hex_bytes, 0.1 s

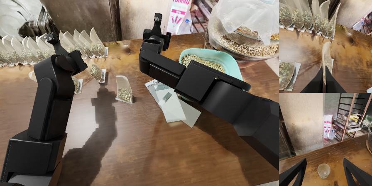R 93 363 526, 28 21 94, 96 -4 -28, 69. L -232 379 357, 4 66 75, 91 -34 25, 3. Base. Camera 517, 1 87 50, 100 -1 0

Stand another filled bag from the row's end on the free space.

8008008008008008004C07C375B79A81B83380DFFF800800800
